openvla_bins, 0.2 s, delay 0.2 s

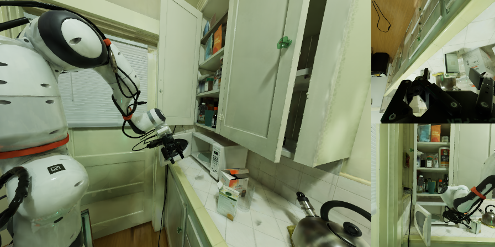R -40 214 616, 49 83 -27, 59 -9 80, 81. Camera 496, 7 -99 -13

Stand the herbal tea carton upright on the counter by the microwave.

143 129 120 132 129 134 231
